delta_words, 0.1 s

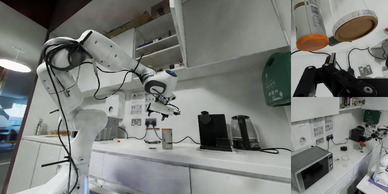R 68 -72 811, -18 62 77, -96 -29 1, 88. Camera 530, 0 -26 96, 100 -2 0

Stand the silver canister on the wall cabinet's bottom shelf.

R right 35 down 2 near 13 tipaway 8 ccw 7 tipright 2
